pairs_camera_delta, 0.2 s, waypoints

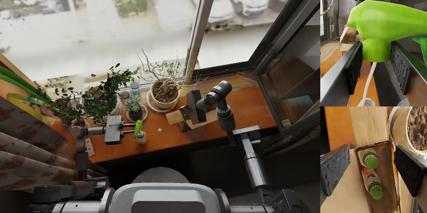R 155 33 1096, -22 21 95, -19 -97 17, 52. L -133 124 1085, 100 -8 -3, 5 82 -58, 31. Camera 1309, 1 -42 -91

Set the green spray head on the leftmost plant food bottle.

R: position x=-7 y=+2 z=-2 rotation rx=+0.7 ry=-1.1 rz=-4.8 grip=-1 | L: position x=+1 y=+3 z=+7 rotation rx=+0.8 ry=+0.2 rz=-0.6 grip=-31
